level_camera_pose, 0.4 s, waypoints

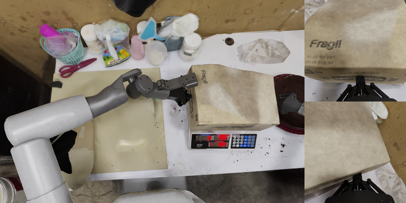R 499 747 259, -64 47 61, 35 -52 78, 0. L 153 739 261, 78 62 9, 15 -3 -99, 0. Camera 975, 0 95 31, 100 0 0
R625687315436547561535448578000 L538685315578562509515497401000

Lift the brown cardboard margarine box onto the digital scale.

R618685316431543558532446578000 L545682313581558508512497401000
